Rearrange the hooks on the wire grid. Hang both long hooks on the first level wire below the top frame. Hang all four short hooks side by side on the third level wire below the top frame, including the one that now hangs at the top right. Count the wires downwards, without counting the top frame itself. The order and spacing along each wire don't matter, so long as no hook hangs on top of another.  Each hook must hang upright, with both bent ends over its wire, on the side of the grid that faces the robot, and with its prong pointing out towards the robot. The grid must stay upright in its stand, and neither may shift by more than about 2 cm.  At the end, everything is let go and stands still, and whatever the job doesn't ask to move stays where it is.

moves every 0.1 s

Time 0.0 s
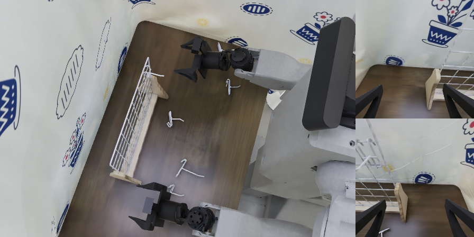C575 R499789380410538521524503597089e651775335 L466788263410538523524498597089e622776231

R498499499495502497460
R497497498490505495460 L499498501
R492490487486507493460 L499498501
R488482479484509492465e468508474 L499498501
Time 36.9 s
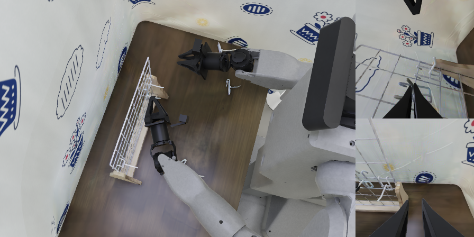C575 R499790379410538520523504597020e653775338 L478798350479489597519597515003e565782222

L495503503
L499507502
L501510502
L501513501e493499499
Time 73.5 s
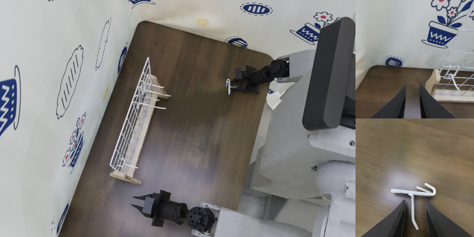C575 R553855379429570495493500600023e680754366 L466788264410537523524498597020e621776228

R501501500500500500471
R500500500500500500485
hold
hold
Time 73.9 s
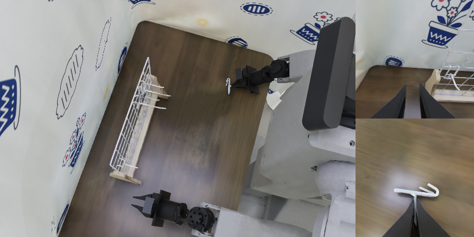C575 R553855378429570495493500600003e680754366 L466788264410537523524498597020e621776228

hold
R500493500
R500485500
R490481492498498501498
R480480485496496502498
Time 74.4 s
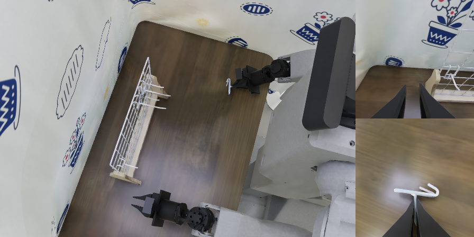C575 R552851377430571494493501600003e680754366 L466788264410537523524498597020e621776228

R464485476496494502498
R451489469496492503498
R446493465498491503498
R447496470501492502498
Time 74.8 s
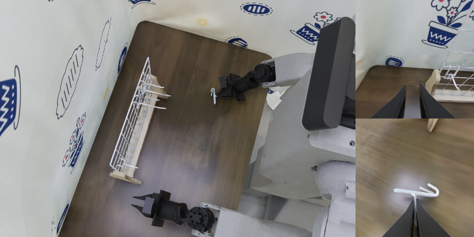C575 R535848364429569484482504598003e671761369 L466788264410537523524498597020e621776228

R455499473502493501498
R460501475503494501498
R469505481503496500498
R477510484502497500498
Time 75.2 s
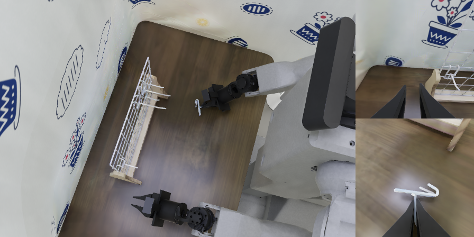C575 R521850355431570481474501597003e659769368 L466788264410537523524498597020e621776228

R487512493
R495514498
R499508500
R499502499
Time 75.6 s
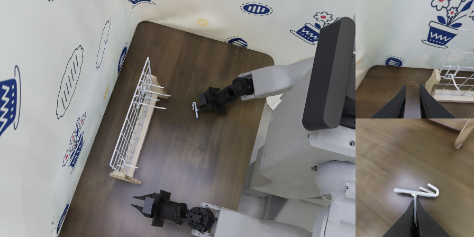C575 R520855354431570481473500596003e656771367 L466788264410537523524498597020e621776228

R499499498
R499498498
R499498498
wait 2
R500500500500500500518
R500500500500500500518
R500500500500500500514
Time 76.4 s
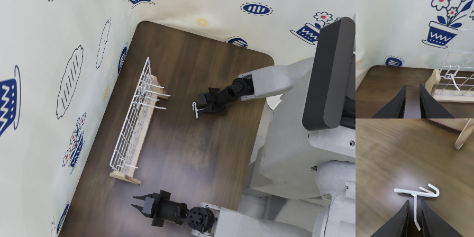C575 R520855354431570481473500596019e656771367 L466788264410537523524498597020e621776228

hold
hold
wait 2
R500487500 L503509504496505499500
R500474500 L505517508493510499500
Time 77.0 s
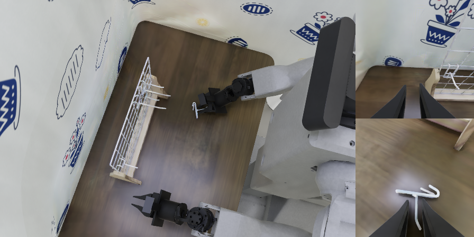C575 R520852353432570481473500596020e656771367 L466789265411538526528500596020e620775225

R493459505500504501500 L508528513488517499500
R489455513501509500500 L511534516485520499500
R482450520501514502500 L513535520483522500500
R487468508499509503500 L508522512488514500500
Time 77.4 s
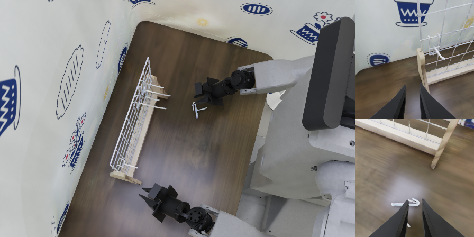C575 R514834359428569491486498599020e658771364 L471802272421546540552516584020e614773208

R486467508499509504500 L508522513488515501500
R485460520499513504500 L511526522485519502500
R478446526499516508500 L517533529481523501500
R476442523499515512500 L515530526480521502511
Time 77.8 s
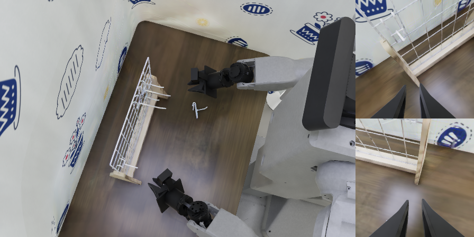C575 R507817366423563504503498600020e657772355 L478814282432555549572533561022e605771196

R479446522499513513500 L514526528480521503511
R484452521499511513500 L515524530481521503506
R487456521499509513500 L514523529481521504500
R490463517500507512500 L513521530480520505500
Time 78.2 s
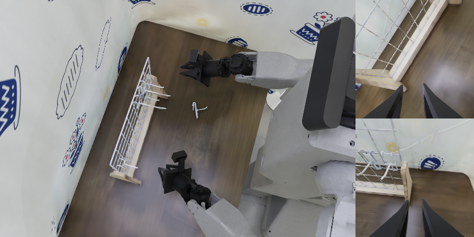C575 R501799375414549515518501598020e655774347 L487825295446567551584548525029e590770189

R491468515500506511500 L513518531480519506500
R494477511500504508500 L512515533480519507500
R496482510500503507500 L512513534481519507500
R498491506500501504500 L512512535480519508500
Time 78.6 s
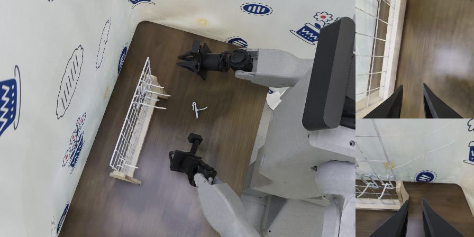C575 R499790379410539520523503597020e654775345 L496833308455577545582556487029e574772191

R500497503 L512511535479519509500
L512510537479520510500
L513509540478521510500e463510534
L514507543478521511500e466511542
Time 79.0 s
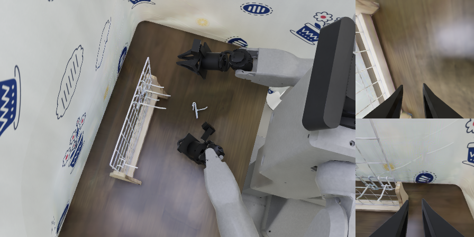C575 R499790379410538520523503597020e654775345 L503839319457584532567554449029e560774200

L515504547481520511500
L515502544482519510500
L511502540482518510500
L510501539482518510500e481506547
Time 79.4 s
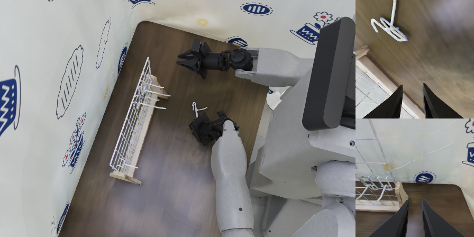C575 R499790379410538520523503597020e654775345 L511843334453586519542542419029e549777217

L512501540483518511500e486506549
L515501540485516509500
L519504535486515507500
L511502530489513507500
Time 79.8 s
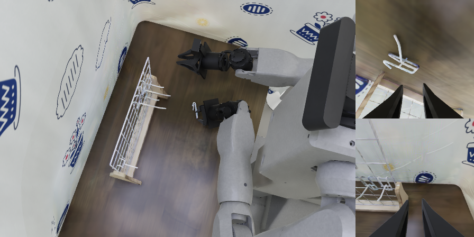C575 R499790379410538520523503597020e654775345 L519845347446583512518526405029e544779233

L508502525490511507500
L505505518493507505500
L504507514495505503500
L503504508497503501500
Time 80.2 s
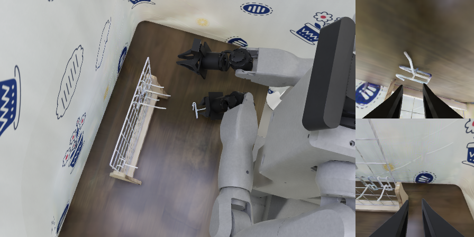C575 R499790379410538520523503597020e654775345 L521847353443581509508517402029e543779242

L502501503
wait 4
L500502502
L501505504500501501500
L501506505
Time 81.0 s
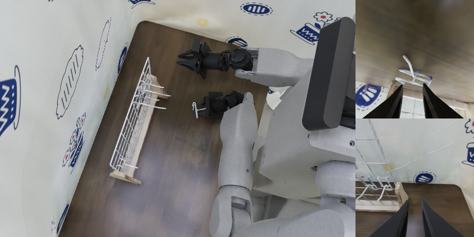C575 R499790379410538520523503597020e654775345 L520849353442581509507516402029e543779243

L503506506501502500500
L503506507
L502507504
L502508502
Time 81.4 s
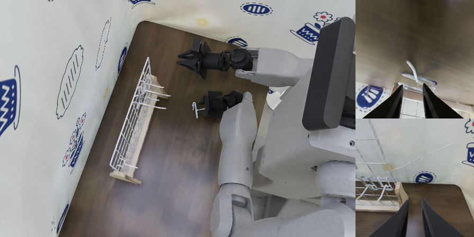C575 R499790379410538520523503597020e654775345 L520850355441580510505517402029e544779244

L503507502
L503506502
L504507501
L504507501
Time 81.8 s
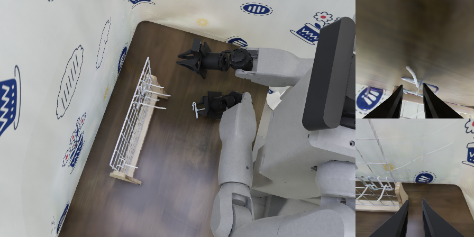C575 R499790379410538520523503597020e654775345 L519853355441580511505517402029e544779245

L503508501
L503508501
L503508501
L503508501
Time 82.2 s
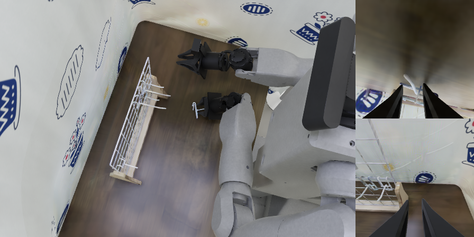C575 R499790379410538520523503597020e654775345 L519855355441580510505516401030e545779246

L504508501
L500500500500500500500
hold
hold
L502502500
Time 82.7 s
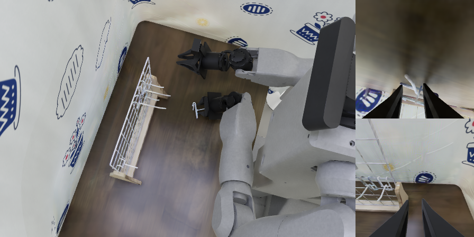C575 R499790379410538520523503597020e654775345 L519855355441580510506517402030e545779246

L502502500500500500470
L502501500500500500470
L501500500500500500485
hold
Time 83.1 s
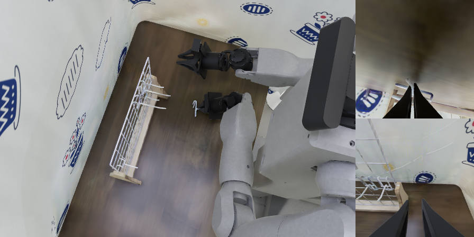C575 R499790379410538520523503597020e654775345 L520855355441580510505517402003e545779246

hold
hold
L500492500
L500484500
L491476498506499497498
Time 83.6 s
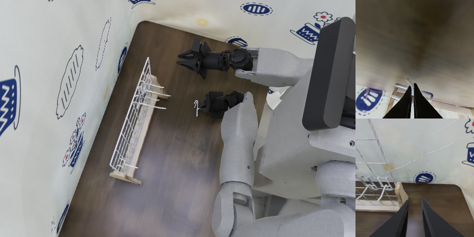C575 R499790379410538520523503597020e654775345 L521852356442581511506518402003e544779244

L481472494512497495498
L469473485518495492498
L465477479522495490498
L466479475523494490498
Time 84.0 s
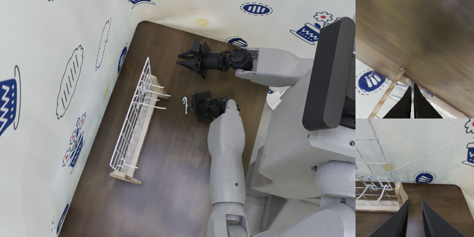C575 R499790379410538520523503597020e654775345 L508839354451581533515545412003e541777229

L471482474523495490498
L477482476523496491498
L477481476523496492498
L477479478524496493498
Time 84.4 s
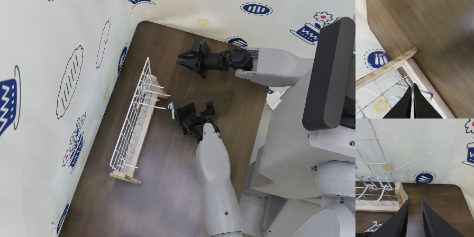C575 R499790379410538520523503597020e654775345 L496828347457569558527571435003e544774211

L478479478524497493498
L480479477524497495498
L481478477525496496498e522495471
L483476478525497497498
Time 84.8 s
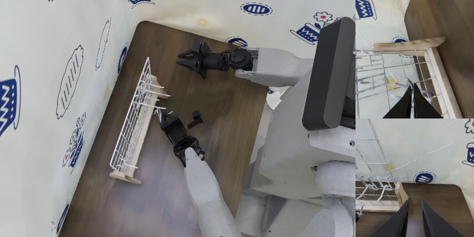C575 R499790379410538520523503597020e654775345 L486816340457545578534589468003e551772199

L486476480525497498498
L487475481525497500498
L486475481524496502498
L489478484521496502498
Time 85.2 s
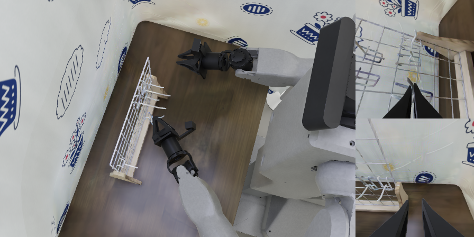C575 R499790379410538520523503597020e654775345 L479804333453512587532595504003e557771194

L491480487519497503498
L492482490516497503498
L492485493514497503498
L492488498510498502498
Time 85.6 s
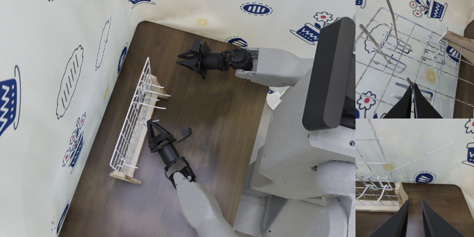C575 R499790379410538520523503597020e654775345 L475796329449491585527593526003e559771194

L491493501506499501498
L494496501503500501498
L497498500
L499498500
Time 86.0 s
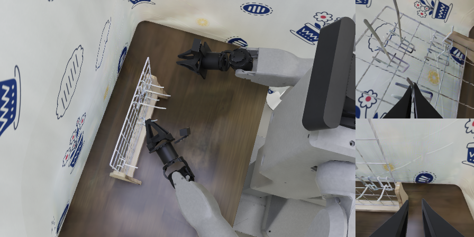C575 R499790379410538520523503597020e654775345 L474796329449488585527592530003e559772195

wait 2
L498499499501503502498
L498499498502507503498
L496501498501508504498
L495502496501508505498
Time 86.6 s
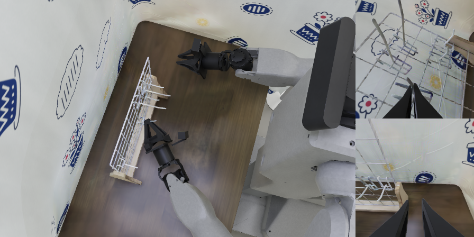C575 R499790379410538520523503597020e654775345 L473795329457482589526592531003e556772195

L493502499500505503498
L490502502
L489500503
L490500504
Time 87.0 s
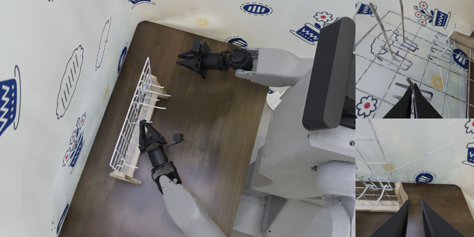C575 R499790379410538520523503597020e654775345 L470795329460482590524592529003e553771196

L492502503
L495503503
L498508502
L500513501
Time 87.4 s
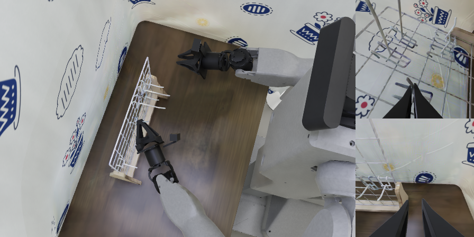C575 R499790379410538520523503597020e654775345 L468797329460482590525592530003e552772198

L500517501
L500517501500500502498
L500509502
L501503502
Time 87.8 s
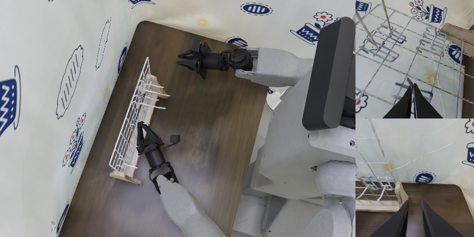C575 R499790379410538520523503597020e654775345 L468803329460482590523593529003e552773200

hold
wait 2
L500499501500500500523
L500500501500500500523
L500500501500500500517
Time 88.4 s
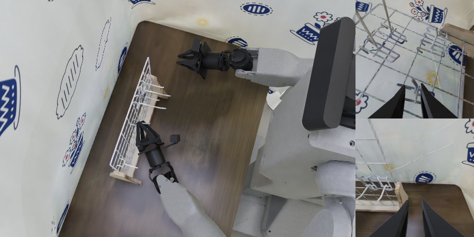C575 R499790379410538520523503597020e654775345 L468802329460481590523593529024e552773200

hold
hold
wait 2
L509502489
L518504478
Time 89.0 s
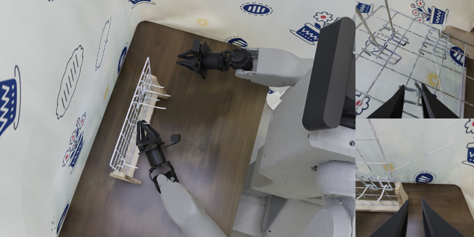C575 R499790379410538520523503597020e654775345 L469800329461480590522592531025e553772199

L529506471502498499500
L536512468503496497500
L537510475501498498500
L535507482498501500500
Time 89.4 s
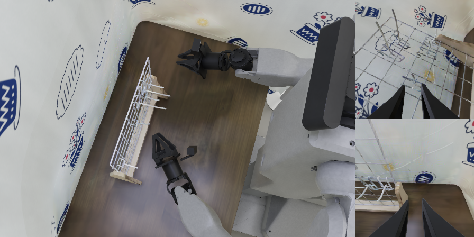C575 R499790379410538520523503597020e654775345 L483804319458478588524591534025e561770190

L525504487497502501500
L516501489496502501500
L507501494497501501500
L503500497
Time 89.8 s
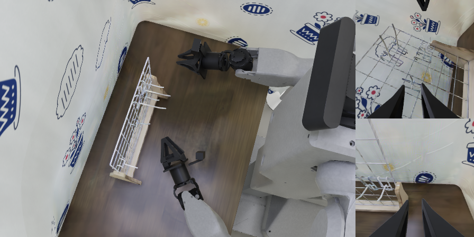C575 R499790379410538520523503597020e654775345 L488804316460481590523592530025e563767185

hold
hold
hold
hold
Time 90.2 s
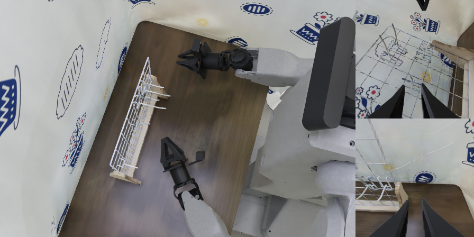C575 R499790379410538520523503597020e654775345 L488804316460481590523593530025e563767185

hold
hold
hold
hold
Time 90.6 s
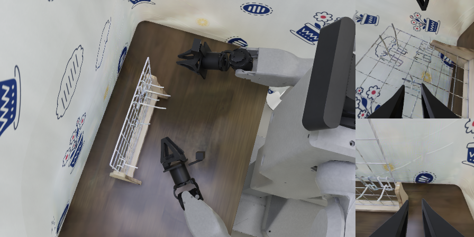C575 R499790379410538520523503597020e654775345 L488804316460481590523593530025e563767185

hold
hold
hold
hold
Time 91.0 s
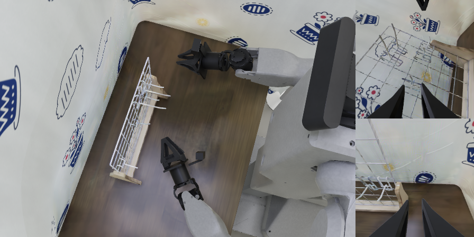C575 R499790379410538520523503597020e654775345 L488804316460481590523593530025e563767185

done
